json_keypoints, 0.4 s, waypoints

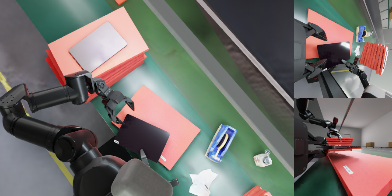R 156 77 79, 34 94 -4, -1 -4 -100, 10. L 207 251 145, 11 -72 -68, -96 -27 13, 78. Camera 180 71 1395, 12 16 -98, 79 -61 0
{"right": {"points": [115.5, -35.5, 83.8, 156.0, 78.0, 93.6, 155.7, 76.8, 63.8]}, "left": {"points": [193.2, 338.0, 226.3, 159.8, 238.2, 150.7, 253.3, 264.2, 138.4]}}

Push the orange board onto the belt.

{"right": {"points": [136.2, -51.3, 114.0, 187.4, 57.2, 123.8, 187.4, 57.2, 103.8]}, "left": {"points": [165.3, 360.1, 227.9, 150.0, 253.9, 155.7, 240.0, 288.0, 150.8]}}
